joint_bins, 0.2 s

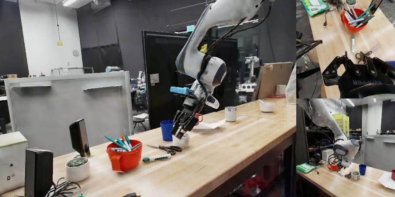R joints -2 2 -12 -143 58 137 53, 485 -19 103, 24 53 -81, 91 -41 1, 54. Camera -28 543 349, 76 -63 -12, -64 -76 -6

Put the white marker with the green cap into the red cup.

129 129 129 128 127 129 128 159
